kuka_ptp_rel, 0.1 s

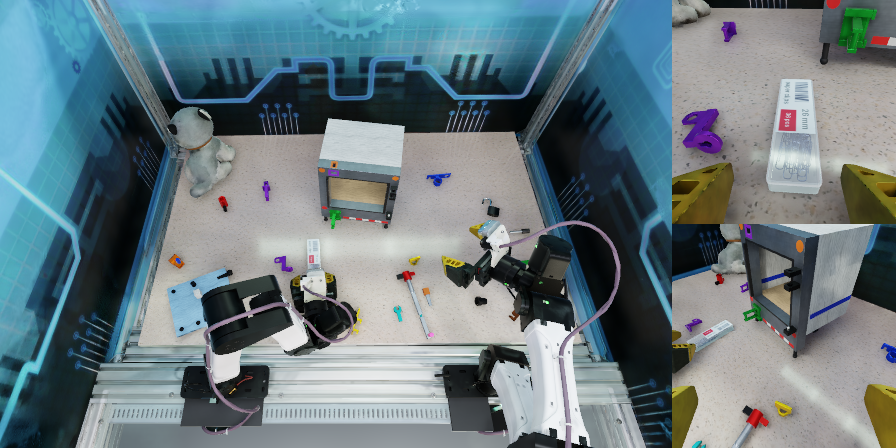R joints -15 40 31 -22 -54 -27, 244 -227 224, 68 66 -31, 70 -72 1, 93. L joints -67 107 24 34 -66 -46, 251 107 31, 94 12 -31, 12 -99 -1, 61. Camera -151 34 984, 51 1 -86, 0 -100 -1

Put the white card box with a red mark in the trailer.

L: PTP_REL {A1 0.34, A2 0.33, A3 -0.15, A4 0.73, A5 0.40, A6 0.57}
L: GRIP(61.7)
